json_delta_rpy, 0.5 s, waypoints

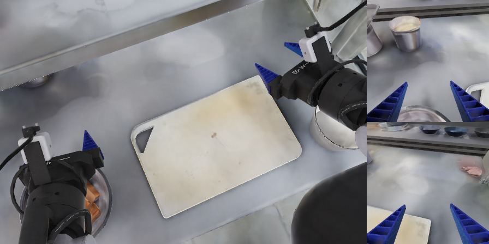R 428 -213 139, 88 23 -41, 26 -97 2, 81. L 422 245 122, 86 -14 -48, -15 -99 3, 81. Camera 149 104 777, 31 -13 -94, -38 -93 0

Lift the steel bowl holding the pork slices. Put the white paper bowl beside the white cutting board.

{"right": {"position": {"x": -63.4, "y": -30.0, "z": -12.5}, "rotation": {"roll": -4.1, "pitch": -4.8, "yaw": 9.4}, "grip": 0.37}, "left": {"position": {"x": -34.5, "y": 41.1, "z": 0.7}, "rotation": {"roll": -4.9, "pitch": -3.1, "yaw": 0.8}, "grip": 0.37}}
